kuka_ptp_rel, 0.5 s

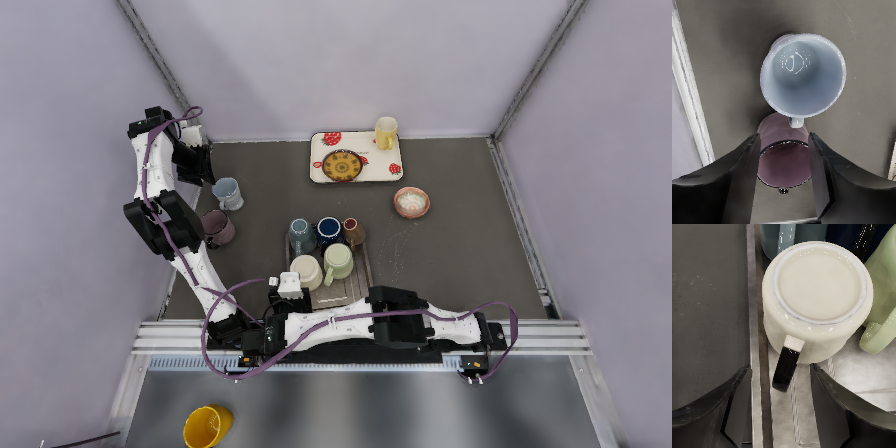R joints 93 138 111 -65 68 93, 109 160 71, 91 4 -40, 4 -100 -2, 48. L joints 21 122 123 -73 13 18, 430 444 164, 35 -10 -93, 0 -99 11, 40. Camera -108 18 852, 48 3 -88, 0 -100 -4

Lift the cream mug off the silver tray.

R: PTP_REL {A1 0.01, A2 0.42, A3 0.44, A4 -0.72, A5 -0.01, A6 0.83}
R: GRIP(48.0)
L: PTP_REL {A1 -0.01, A2 -0.15, A3 -0.63, A4 0.29, A5 0.07, A6 -0.09}
L: GRIP(40.2)
